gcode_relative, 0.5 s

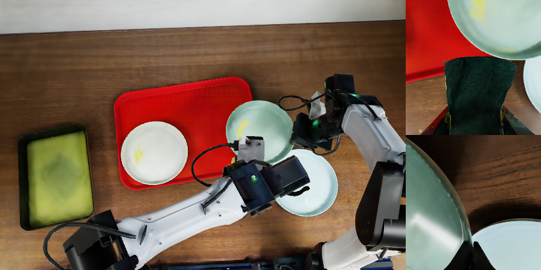R 322 -232 82, 9 31 -95, -30 -90 -33, 4. L 214 -78 157, 43 -3 -90, -9 -100 -1, 36. Camera 27 26 909, 36 -2 -93, -5 -100 0

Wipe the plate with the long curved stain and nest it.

T1 G91 G1 X-74.0 Y-83.9 Z-0.2 A-0.8 B2.5 C0.7 S0.0
T2 G91 G1 X5.8 Y-66.0 Z-1.3 A0.9 B0.5 C-13.7 S31.9
